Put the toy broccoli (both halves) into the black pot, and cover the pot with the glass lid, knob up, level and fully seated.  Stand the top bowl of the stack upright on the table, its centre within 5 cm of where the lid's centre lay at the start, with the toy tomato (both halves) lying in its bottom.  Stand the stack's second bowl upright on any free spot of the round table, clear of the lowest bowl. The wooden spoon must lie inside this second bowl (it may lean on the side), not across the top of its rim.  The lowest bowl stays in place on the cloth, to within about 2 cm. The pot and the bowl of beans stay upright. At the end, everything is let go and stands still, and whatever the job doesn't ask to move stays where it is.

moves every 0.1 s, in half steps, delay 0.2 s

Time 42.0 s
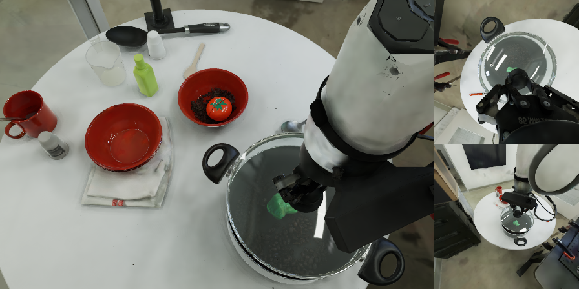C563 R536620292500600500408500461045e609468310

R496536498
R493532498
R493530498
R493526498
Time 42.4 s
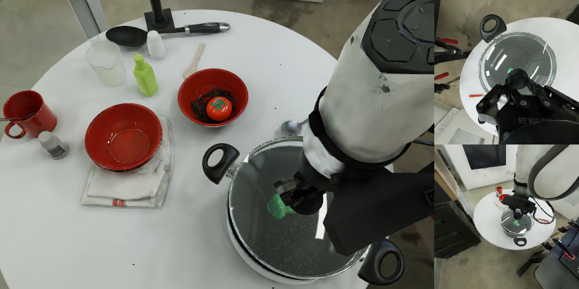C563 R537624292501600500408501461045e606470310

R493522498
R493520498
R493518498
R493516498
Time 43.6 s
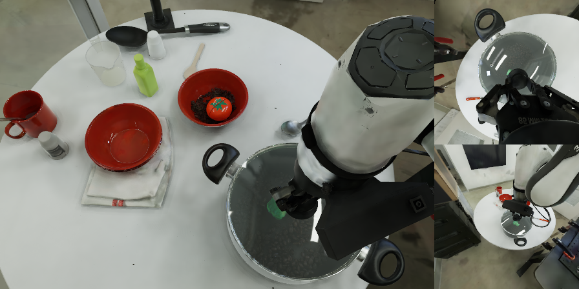C563 R536629291501600500408501461045e602473309

hold
hold
R500500500500500500514
R500500500500500500513
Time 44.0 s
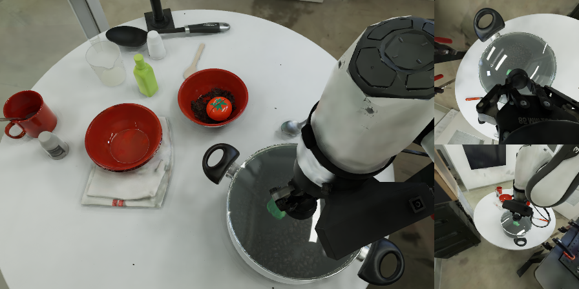C563 R536630291500600500408500461045e602473309

R500500500500500500513
R503502500500500500507
R507504502
R508504501
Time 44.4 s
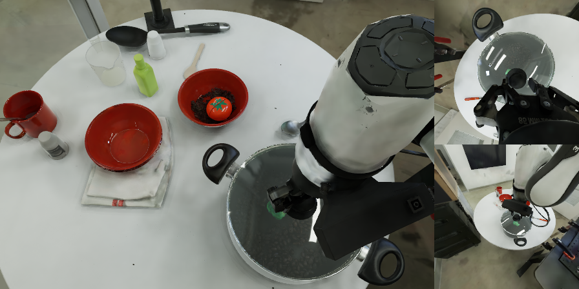C563 R535629291499600500408499461058e602473309

R508504501
R508504501
R508504501
R507504502
R504502502
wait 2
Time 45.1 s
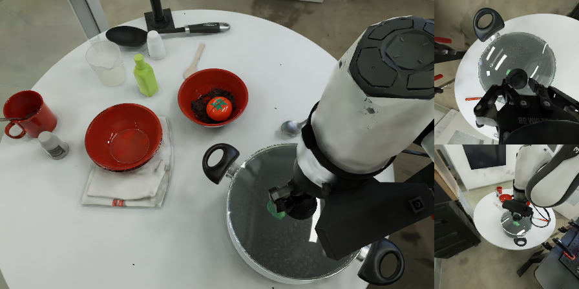C563 R536630291500600500408500461058e602473309

hold
R499480498
R499460498
R494424505
R491390511
R480398532497500503500
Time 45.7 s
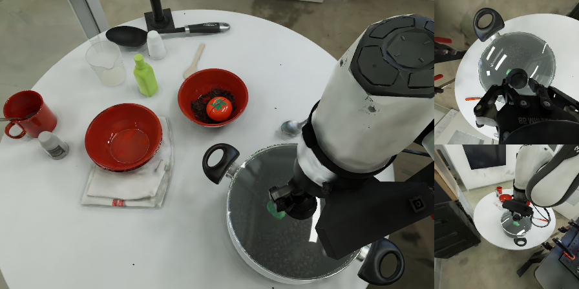C563 R535628291499600500408499461058e603472309

R467418551495500507500
R460446567492500509500
R475472555493498504500
R467488551491498505500
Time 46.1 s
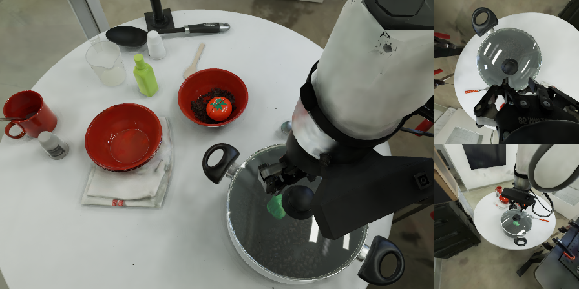C563 R529616296494600500408494462058e609468311

R453494550491498508500
R437498553489498512500
R444500542491496511500
R438506544491496511500
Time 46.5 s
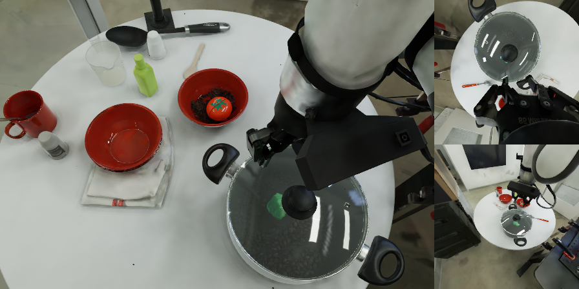C563 R524614306490600499408490463058e610467315

R432510546489496512500
R423510554487498513500
R435510544489498509500
R433512548491498511500
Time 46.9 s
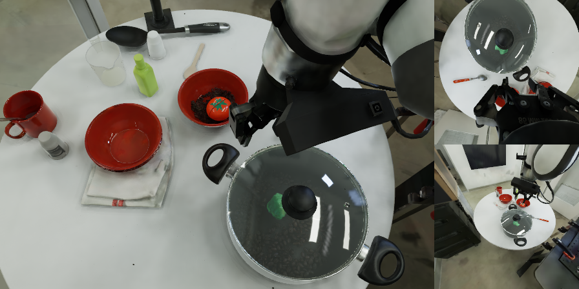C563 R517614314484599496409484462058e607469319

R428510547489498512500
R420510554489496515500
R431508545489496512500
R429510549489498512500
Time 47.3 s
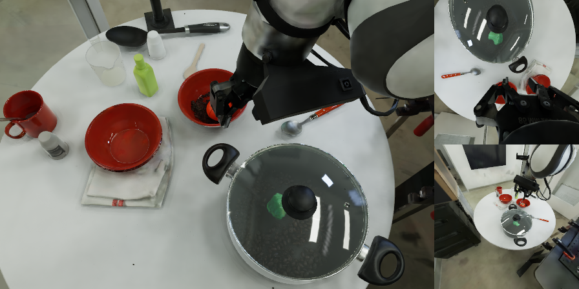C563 R509615323479597494410478463058e603472324

R425510550489498515500
R418508555489498515500
R429508543490498513500
R425514544490498513500
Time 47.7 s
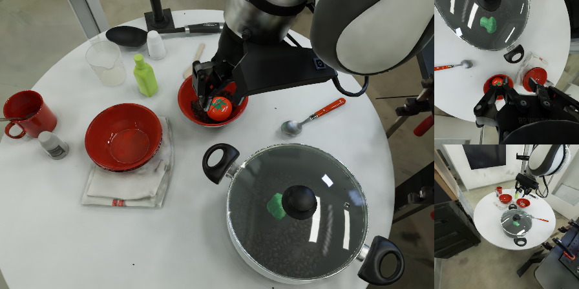C563 R501616331473596491411472463058e600476331

R419522544489498515500
R412526547487498516500
R424524540489498512500
R425540529491498511500
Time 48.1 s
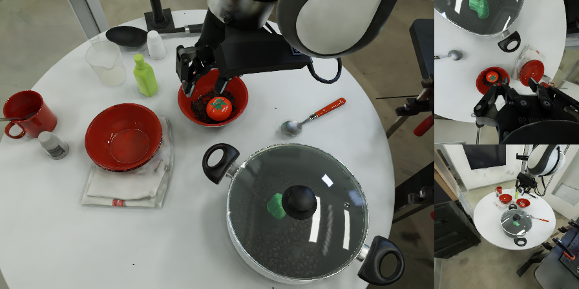C563 R493618339468594489413466464058e596481337

R425556516491498511500
R421568506491498511500
R432558502492498509500
R439556502494498508500
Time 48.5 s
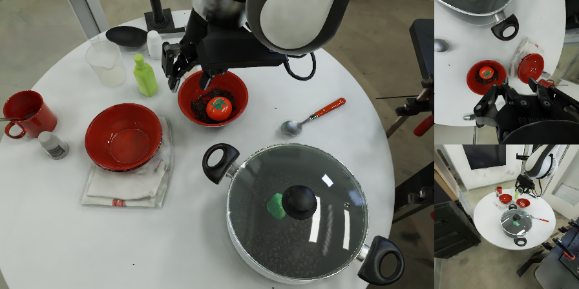C563 R486624344464593487415462464058e592489343

R445550496495498507500
R450544493497498505500
R454538492497498505500
R459530495
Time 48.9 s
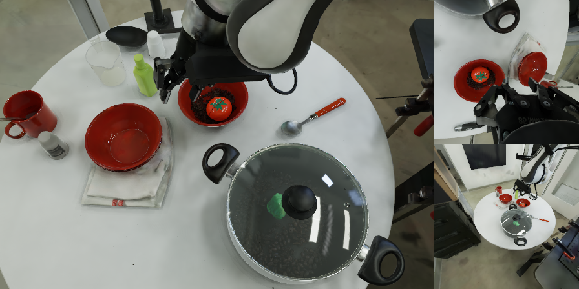C563 R480633344463592485415460465058e587499345

R465524498
R469520503
R471518503
R471516503
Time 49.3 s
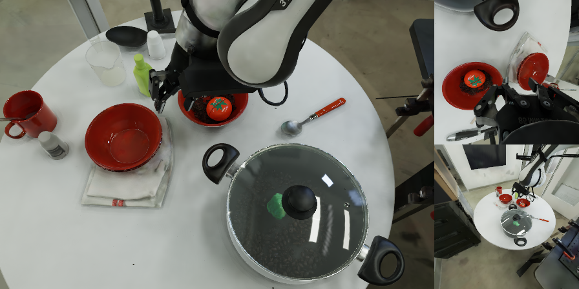C563 R477638342462591484416459465058e584504345

R471516503
R471516503
R475512505
R478506505
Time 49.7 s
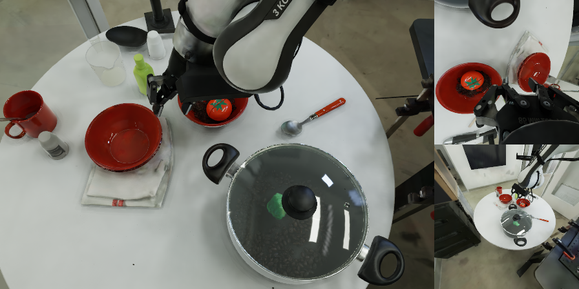C563 R476641342462591484416459465058e583507345

R481502505
R482498507
R484498506
R484498506
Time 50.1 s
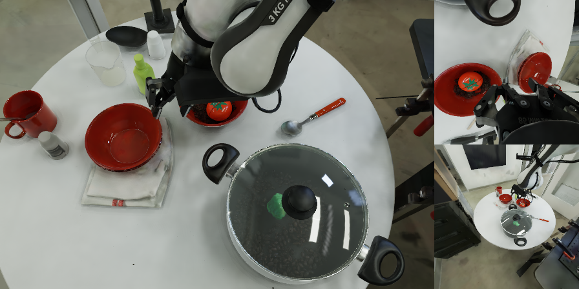C563 R475642342462591484416459465058e582508345

R485498504
R490500501
R494500499
hold
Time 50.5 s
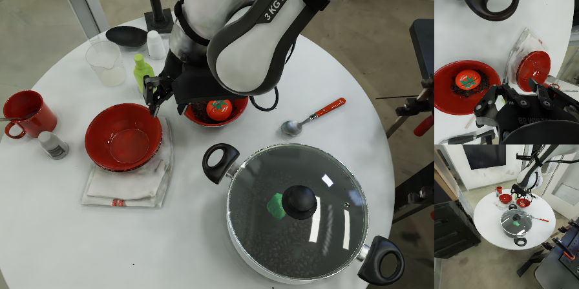C563 R473642343461591484417458465058e582509345

hold
hold
hold
hold
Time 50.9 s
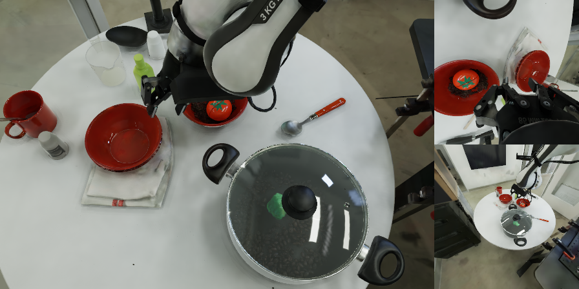C563 R473642343461590484417457465058e581510345

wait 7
R496508498499500498466
R490516498499500498466
R486518499500500500469
R483524498500500500478
R482526497500500500488
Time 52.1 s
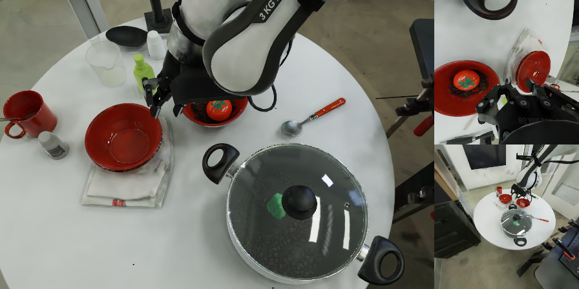C563 R473642342461591483416458465041e581510345

R482526497
R482524497
R483522498
R486520499
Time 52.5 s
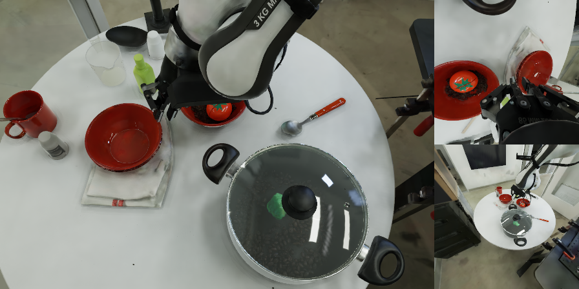C563 R471645342462591483416458465024e580513344

R486518499
R489514499
R490510498
R492508499
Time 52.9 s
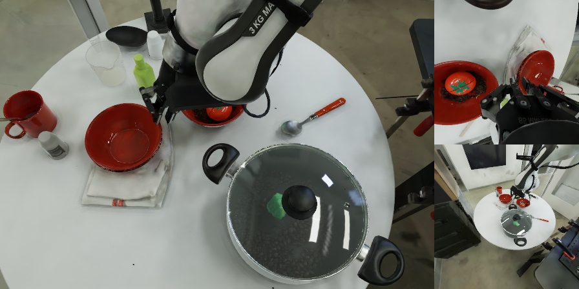C563 R470647342462591483416458465024e579515344

R493506501
R493506501
R494506499
R494506499
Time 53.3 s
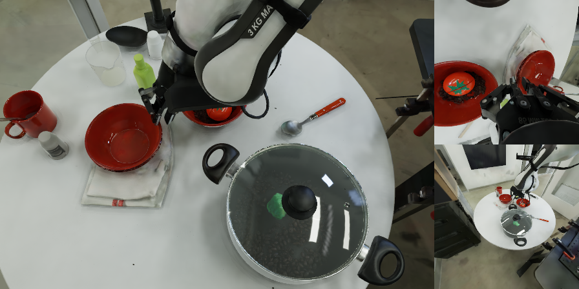C563 R470648342462591483416458465024e579516344

R497504500
hold
hold
hold
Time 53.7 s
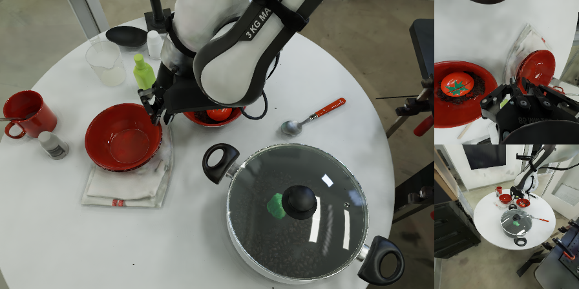C563 R469648342462591483416458464024e579516344

hold
R500498500500502500476
R502498499500502500476
R502498499500502500479
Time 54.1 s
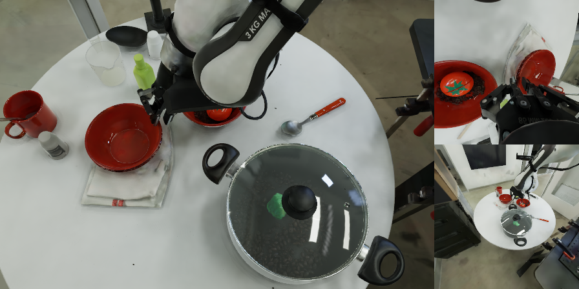C563 R469648342462591483416458465023e579517344

R502498499500502500488
hold
hold
hold
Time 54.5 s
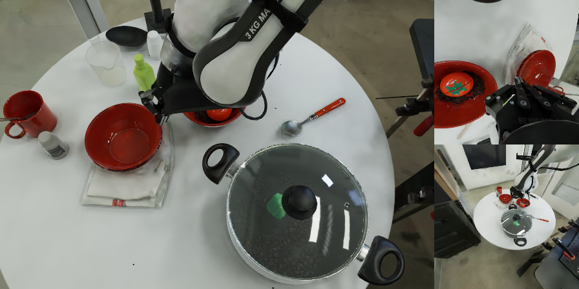C563 R469648342462591483416458465001e579517344

hold
R501492502
R501484502
R501474502
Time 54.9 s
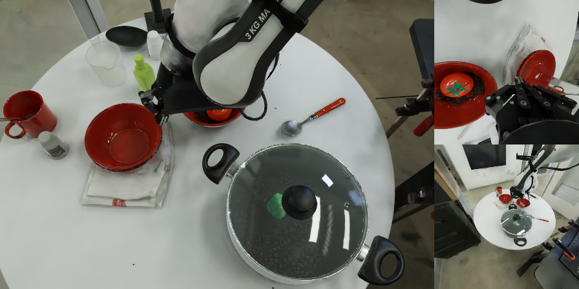C563 R469648341462591483416458465001e579517343

R501464502
R503454500
R507448499
R512446498
R517446496
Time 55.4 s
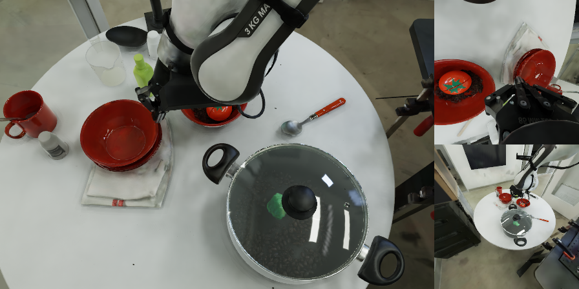C563 R467645342460590484416457466001e579515343

R520458496
R522472495
R523484496
R522490498
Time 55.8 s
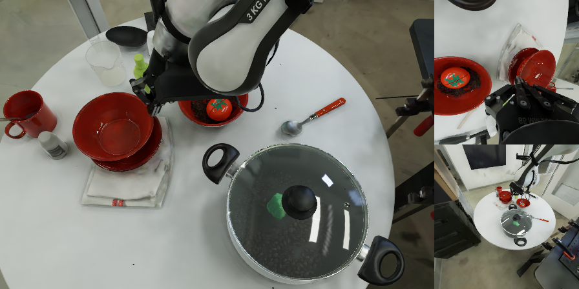C563 R466639342459590484417457466001e580511343

R520492496
R519490497
R516490497
R512490498
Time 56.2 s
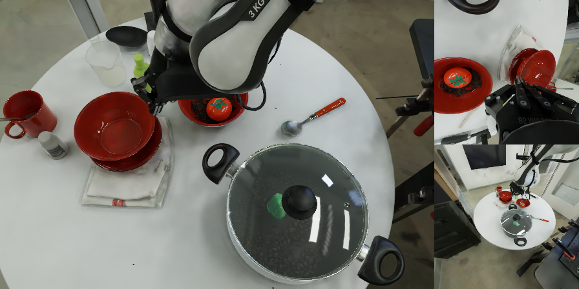C563 R468639342460590484416457466001e580510343

R507492499
R503498500
hold
R498504501
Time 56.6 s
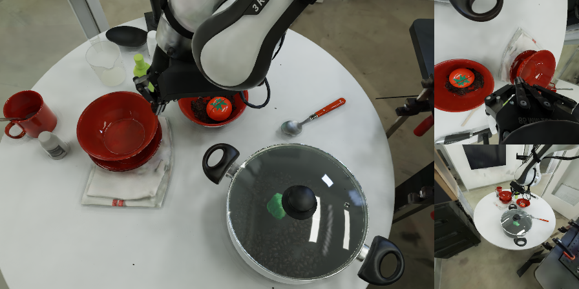C563 R469637341462591484416458466001e581508342

R497504503
R496502501
R494502499
R496502498
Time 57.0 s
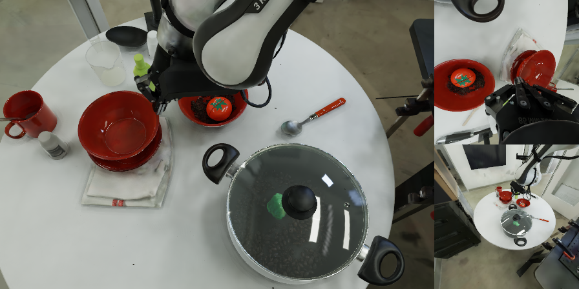C563 R470637342462591484416459466001e581507343

R496502498
R496502498
R496502498
R496502498
R496502498
R496502498
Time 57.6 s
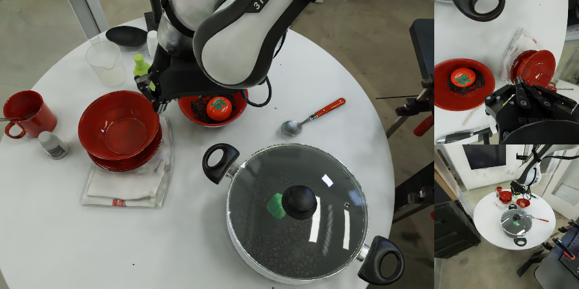C563 R470637342462591484416459465001e581507343

R494502499
R496502501
R496502501
R496502501
R496502501
R496502501
R496502501
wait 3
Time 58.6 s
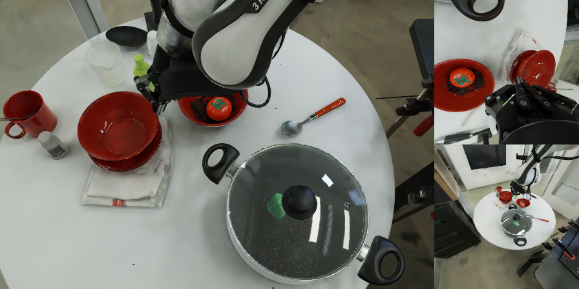C563 R469638342462591484416458465001e581508343

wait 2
R500478500
R500458500
R502422499
R507392499
R534370513500494497499
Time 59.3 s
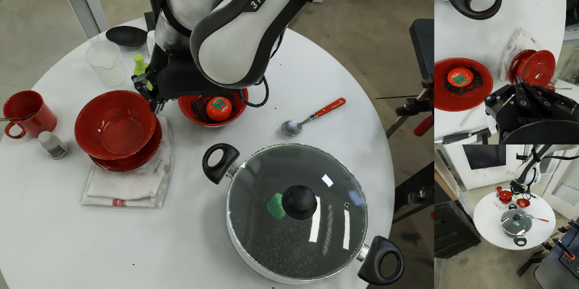C563 R468636342460590484417457465001e582507343

R566360529499490496499
R597396544501484494499
R619434555502482493499
R627468555502480493499
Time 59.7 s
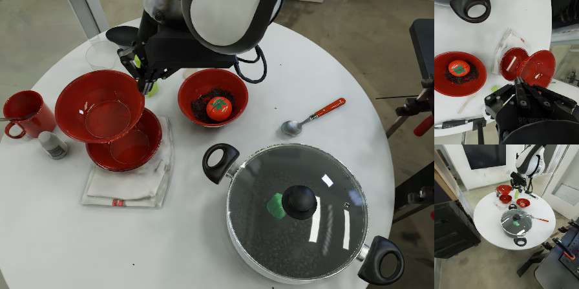C563 R466620344459589482419455463001e586499344

R608488535501484492499
R602494529502482493499
R600494529501482494499
R605490535501480494499
